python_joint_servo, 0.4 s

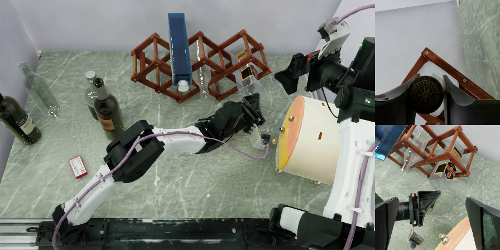R joints -16 69 89 -46 -41 -18, 324 -294 387, 84 44 -32, 46 -89 -1, 87. L joints -60 139 100 30 -4 94, 392 -259 152, 56 -81 -15, -3 17 -99, 28. Camera -180 -4 949, 51 -3 -86, -1 -100 3
right.servo_j([-0.285, 1.207, 1.549, -0.805, -0.717, -0.311])
right.gripper.move(0.087)
left.servo_j([-1.049, 2.431, 1.747, 0.527, -0.062, 1.639])
left.gripper.move(0.028)

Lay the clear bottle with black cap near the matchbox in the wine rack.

left.servo_j([-1.045, 2.437, 1.759, 0.536, -0.074, 1.638])
left.gripper.move(0.000)
